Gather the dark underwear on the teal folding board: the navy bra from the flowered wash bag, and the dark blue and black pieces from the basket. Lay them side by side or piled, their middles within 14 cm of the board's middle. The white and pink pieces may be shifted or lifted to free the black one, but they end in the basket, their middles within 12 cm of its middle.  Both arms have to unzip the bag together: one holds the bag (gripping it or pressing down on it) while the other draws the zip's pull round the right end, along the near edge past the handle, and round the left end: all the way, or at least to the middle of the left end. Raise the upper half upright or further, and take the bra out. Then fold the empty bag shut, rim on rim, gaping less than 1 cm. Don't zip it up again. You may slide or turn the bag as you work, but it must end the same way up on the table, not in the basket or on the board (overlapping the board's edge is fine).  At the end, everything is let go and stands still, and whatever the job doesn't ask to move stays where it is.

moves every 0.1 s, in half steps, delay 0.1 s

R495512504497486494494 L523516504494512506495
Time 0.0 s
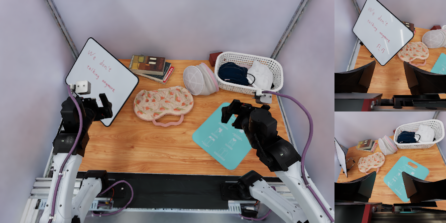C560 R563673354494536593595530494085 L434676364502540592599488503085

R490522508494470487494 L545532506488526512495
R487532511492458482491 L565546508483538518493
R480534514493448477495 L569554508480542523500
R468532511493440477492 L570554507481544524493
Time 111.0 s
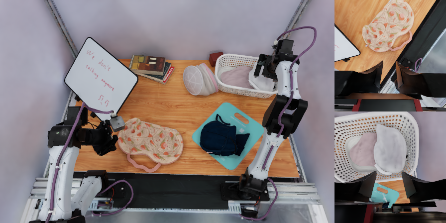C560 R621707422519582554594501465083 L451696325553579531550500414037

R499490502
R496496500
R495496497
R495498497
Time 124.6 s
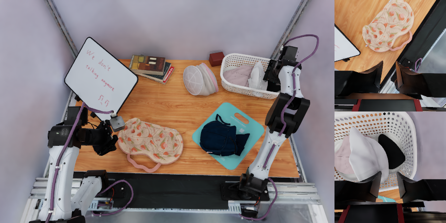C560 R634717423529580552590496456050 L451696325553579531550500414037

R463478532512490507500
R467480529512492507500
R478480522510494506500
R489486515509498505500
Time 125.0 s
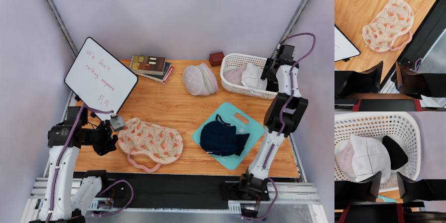C560 R630715426527579554591497459050 L451696325553579531550500414037

R496490507506500506500
R501494503
R502496501
R504496498
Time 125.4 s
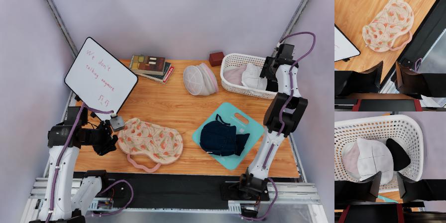C560 R629714427525578557592500460050 L451696325553579531550500414037

R504498498
hold
hold
R501472498499498497500
R501446498
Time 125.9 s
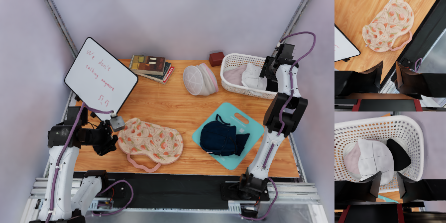C560 R629714428524578557592501460050 L451696325553579531550500414037

R482434499499496497511
R463450492497494498511
R448496481488494500531
R443516478486494501524
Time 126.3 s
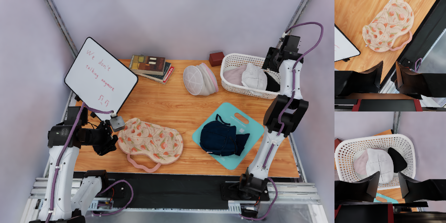C560 R628702430525574563592502461064 L451696325553579531550500414037

R447510480488496500517
R459508478491500499500
R475506476491502499500
R482508475492502498500
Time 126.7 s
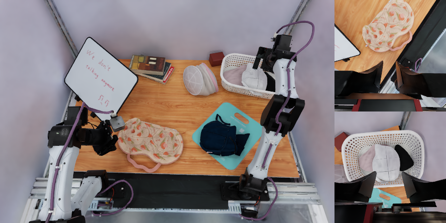C560 R620702431522575562594502465083 L451696325553579531550500414037

R484508479492502498500
R480510479492502498500
R480506483493502496500
R485506482493502496500
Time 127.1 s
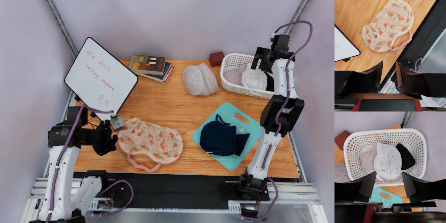C560 R617702430521576562594502465083 L451696325553579531550500414037

R492506482493504496500
R499508481493504496500
R502508480493504496500
R500508479493504496500
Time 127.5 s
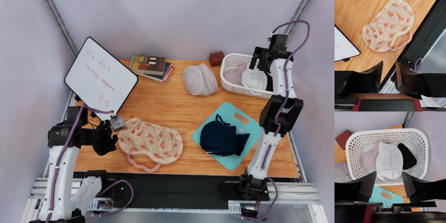C560 R616702430521575562594502466083 L451696325553579531550500414037

R500508479493504496500
R500506484495504497500
R499502490
R499504495
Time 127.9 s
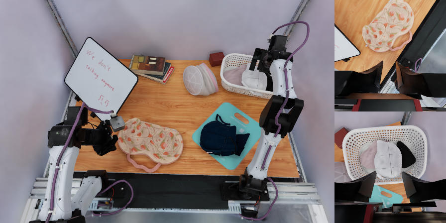C560 R616702428523576560593500464083 L451696325553579531550500414037

R499506497
R499506497
R499504497
R498504499
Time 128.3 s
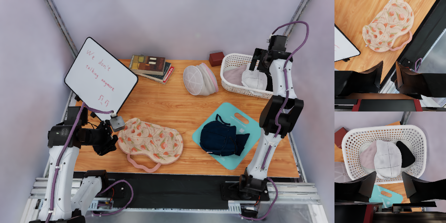C560 R616702428524576560593499464083 L451696325553579531550500414037

hold
hold
hold
hold
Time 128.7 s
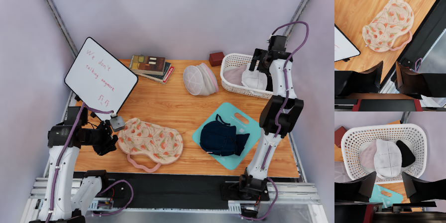C560 R616703428524577559593499464083 L451696325553579531550500414037

R505528512
R510556522503498499500
R513566526
R516576532505498499500
R518566541508498498500
R518564541508498498500
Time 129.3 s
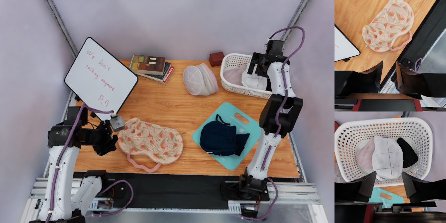C560 R616709428524577559593499464083 L451696325553579531550500414037

R516568535
R515570530
R514568524
R511558520
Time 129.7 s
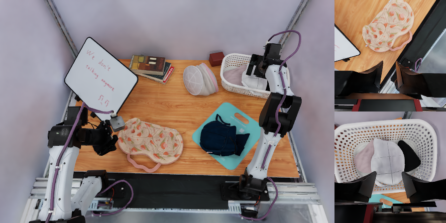C560 R617714431524575562593500464083 L451696325553579531550500414037

R510554518
R510552518
R510556518
R510562515
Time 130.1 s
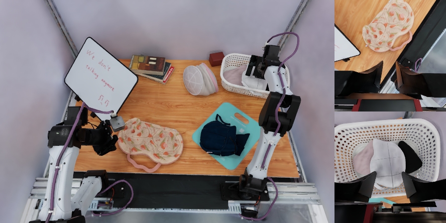C560 R617716433524574562593500464083 L451696325553579531550500414037

R510564515
R509560512
R509550512497498501460
R508544510497498501460
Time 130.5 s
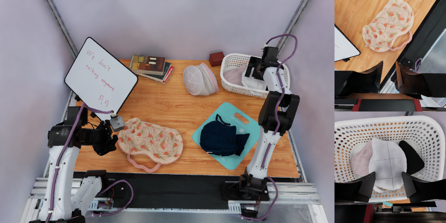C560 R617720433524574562593500464078 L451696325553579531550500414037

R508542510497498501460
R506548501493498500460
R505550499492498502460
R505552496489498503471
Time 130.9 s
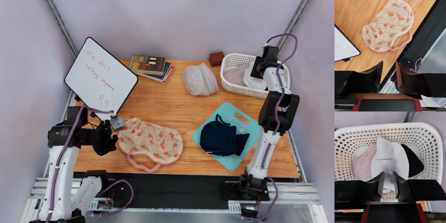C560 R618718436525571566593500464024 L451696325553579531550500414037

R502554489486498504482
R500550488486498504483
R501548487486498504483
R499546486486498504490
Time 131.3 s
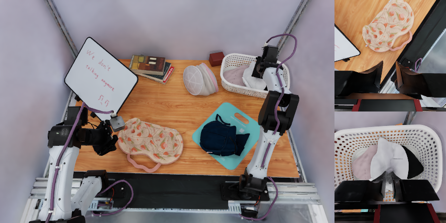C560 R618719437526571566593500464017 L451696325553579531550500414037

R499546486488500505490
R499546486488500505490
R499546486486500504490
R499546486486500504490
R500546484486500504490
R500546484486500504490
R500546484488500505490
R499546486486500504490
R499546486486500504490
R497546485486500504490
R500546484486500504490
R500546484486500504490
R500500500500500500490
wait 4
R495476501
R488450505501498503490
R469440510
R452432514502496504490
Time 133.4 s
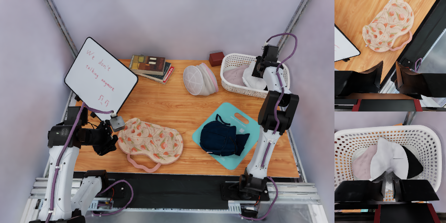C560 R619718437525572565593500464017 L451696325553579531550500414037

R433440519503494502490
R418450526505492503490
R426460524506494501490
R445476519507498500485
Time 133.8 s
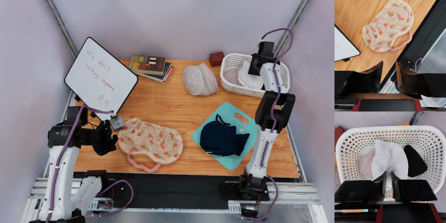C560 R610716438521575563595500468015 L451696325553579531550500414037

R468482516510502499486
R480488514510504499486
R485494514510506499490
R483496513509504501490
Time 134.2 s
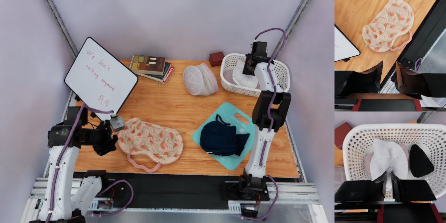C560 R606718439521575563595499469014 L451696325553579531550500414037

R481498512509502501490
R480504511508502502490
R479508508506502501490
R477512503
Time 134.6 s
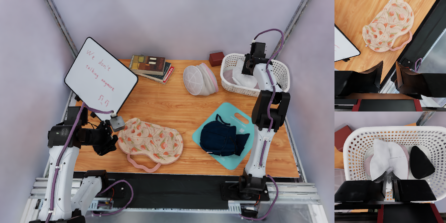C560 R605718441522572565595499468014 L451696325553579531550500414037

R478514498
R480514495
R480514491
R481514489495500504490
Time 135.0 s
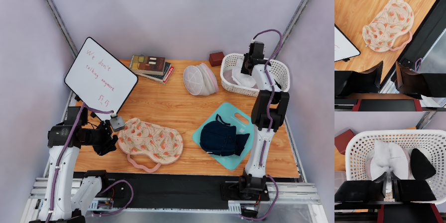C560 R605718443523570568595500468014 L451696325553579531550500414037

R482514487495500504490
R482514487494500506490
R482514487494500506490
R480514486493500505490
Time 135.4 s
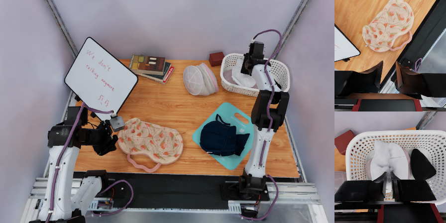C560 R605718443523570568595500468014 L451696325553579531550500414037

R483514485494500503490
R483514485494500503490
R483514485493500505490
R483514485493500505490
R481514484493500505490
R483514485493500505490
R489510491496500502490
R496504495499500502490
R496504495499500502540
R496504495497500501540
R496504495497500501540
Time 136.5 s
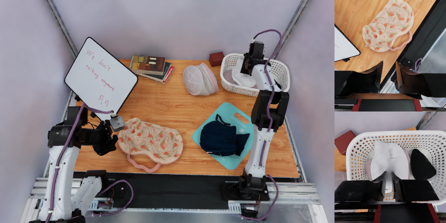C560 R604718443523569568595500468033 L451696325553579531550500414037

R498508492496500502516
R498506492497500501512
R497506494497500501506
R497504494
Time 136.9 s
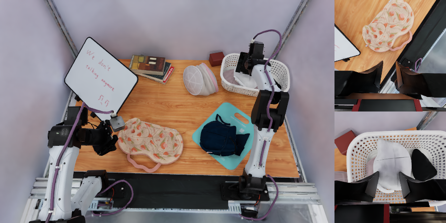C560 R604718443523569568595500468065 L451696325553579531550500414037

R497502494
R497502494
R498474492500500500500
R499446490504500500500
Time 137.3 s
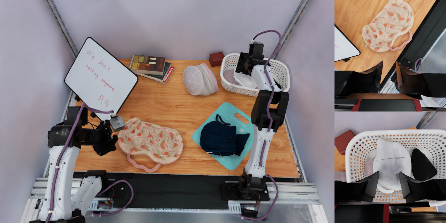C560 R605719443523570568595500468065 L451696325553579531550500414037

R497416489507500500500
R498388487510500499500
R492368493515498497500
R485346505524496498500
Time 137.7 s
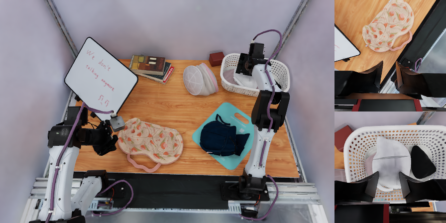C560 R604718440523573564595499468065 L451696325553579531550500414037

R488350516530496497476
R490354524533496496476
R494360529535496495482
R470370543540484496500
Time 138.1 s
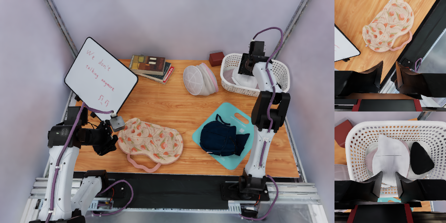C560 R603716437522576561595498469042 L451696325553579531550500414037

R444378555543472498500
R424384567546462497479
R438384561544468496479
R444392560544468496485
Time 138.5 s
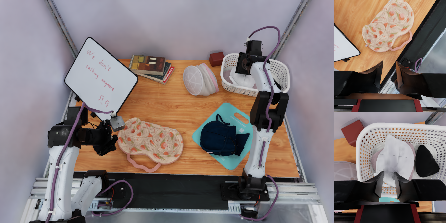C560 R596715440514574565597501477029 L451696325553579531550500414037

R455400557541472497500
R471402553540478496500
R470404552538480494478
R467410552538480494479
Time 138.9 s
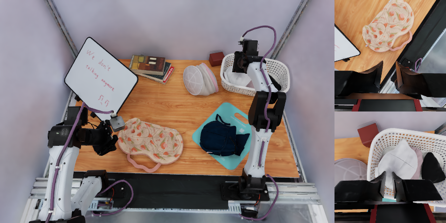C560 R589714442506572569599503488016 L451696325553579531550500414037

R468414551537480496488
R471416550535482495500
R476422549533484496500
R479426548533486496500
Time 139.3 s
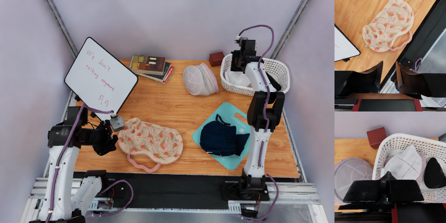C560 R585713444501569572600504495000 L451696325553579531550500414037

R481428549533486496500
R480430551533486496500
R483430548533486496500
R487428546531490495500
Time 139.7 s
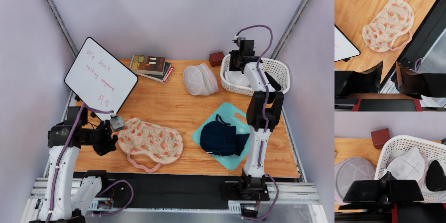C560 R582713445498569573600504499000 L451696325553579531550500414037

R493424544531492495500
R495424544530494497500
R495424544530494497500
R495424544530494497500
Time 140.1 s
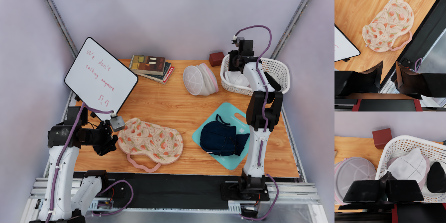C560 R581714445497569573600504501000 L451696325553579531550500414037

R496424542530494497500
R498434536527496497500
R498454522519498499500
R498474511510500499500
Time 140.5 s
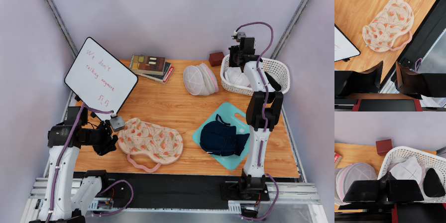C560 R581707450496561579600503503000 L451696325553579531550500414037

R499484502
R501488498
R501490498
R504490498
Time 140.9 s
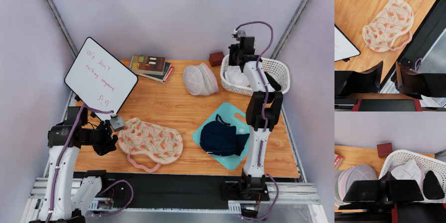C560 R581706451495559581600503504000 L451696325553579531550500414037

R504490498
R502492497
R502494497
R502496497
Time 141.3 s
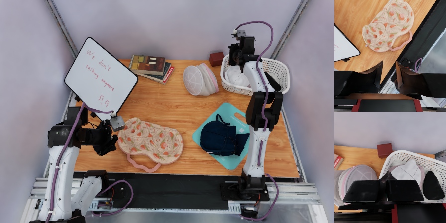C560 R581705451495558581600503504000 L451696325553579531550500414037

R502496497
R502496497
R500496496
R500496496
R502496497
R502496497
R502496497
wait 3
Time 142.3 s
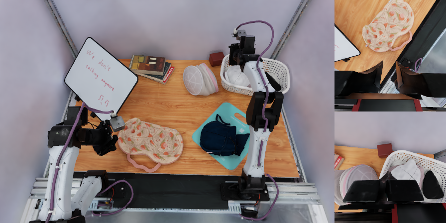C560 R581704451495558581600503504000 L451696325553579531550500414037

hold
R500504500
R500504500
hold
R501534505493500500500
R502564513487500499500
R502566513487500499500
R503596518482500499500
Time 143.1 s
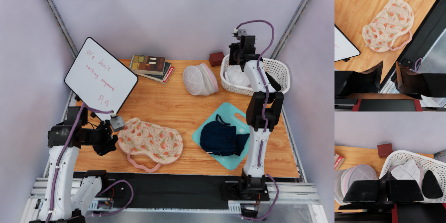C560 R581703451495558581600503504000 L451696325553579531550500414037

R503634515476500497500
R498642515476500497500
R496640511480500498500
R485606510485500498500
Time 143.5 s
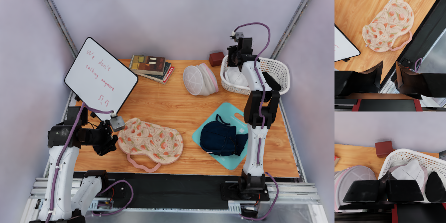C560 R581713453495563578600503504000 L451696325553579531550500414037

R477574512492500498500
R468560516
R463556520
R465552521
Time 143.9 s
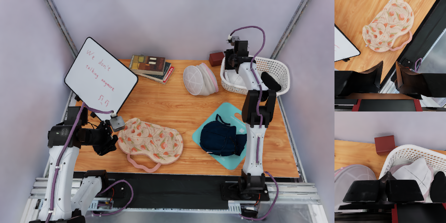C560 R578718454496565576600502504000 L451696325553579531550500414037

R470552519
R467556513492500502500
R469558510491498504500
R466560506491498504500
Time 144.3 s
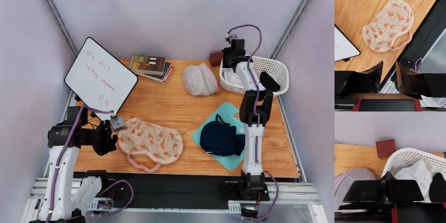C560 R577717456498563577600500503000 L451696325553579531550500414037

R465562505491498504500
R459562506491498504500
R458562508491496504500
R462564506490496506500
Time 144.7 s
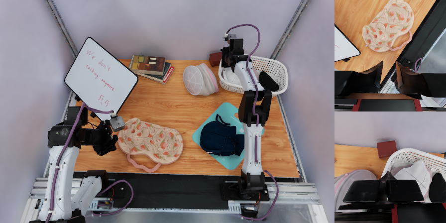C560 R575717457499563578600499502000 L451696325553579531550500414037

R468566502488496505500
R475566499488498505500
R476566497488498505500
R476566497488498505500
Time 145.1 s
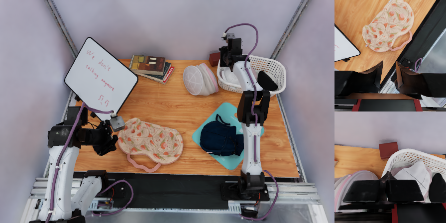C560 R574717458499563578600500502000 L451696325553579531550500414037

R478564498489496503500
R478550498491496504500
R482524499496496502500
R490494501
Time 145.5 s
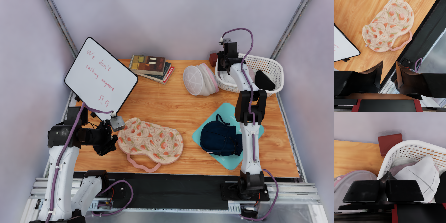C560 R571727457498567574600500502000 L451696325553579531550500414037

R498478503
R505478503
R503478502
R503480502
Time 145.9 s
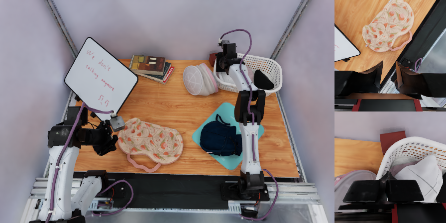C560 R570728457497568573600501503000 L451696325553579531550500414037

R502480504
R503480502
R503480502
R503482502
R503482502
R505482503
R505484503
R505488503
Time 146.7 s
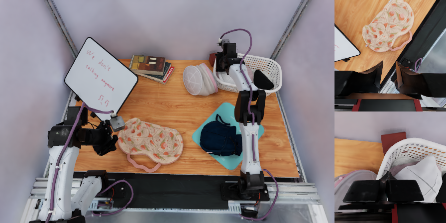C560 R570726457496567574600502504000 L451696325553579531550500414037

R508496502
R508502502
R509504501
R506504501
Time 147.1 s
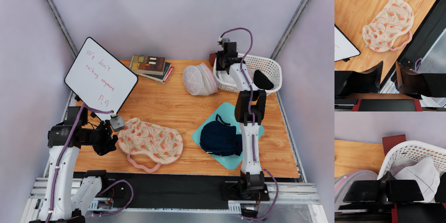C560 R569725457495567575600502504000 L451696325553579531550500414037

R504504500
R513492498
R521480496
R521448487503504499500
R521416480508508498500
R522392471512512500500
R523386465513516498500
R540412463507520500514
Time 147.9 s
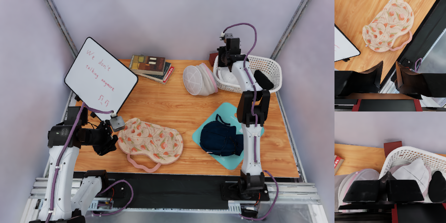C560 R570712455496562578600502504000 L451696325553579531550500414037

R556444461502524501507
R576492457490528501512
R597524453481530501500
R607536452479530500506
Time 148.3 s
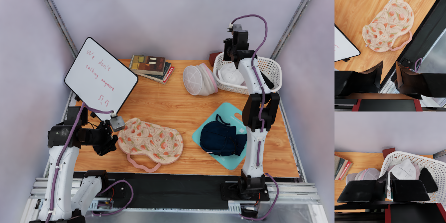C560 R575696451501556583600503497009 L451696325553579531550500414037

R609542445477530500510
R604540441476530502510
R598532444476528502507
R596528443476528502510
